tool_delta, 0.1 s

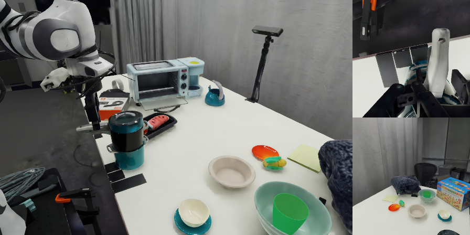R -256 341 593, 1 100 0, -28 0 96, 46. Camera 519, 0 47 88, 100 0 0

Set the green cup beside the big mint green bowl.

R499500499500500500500
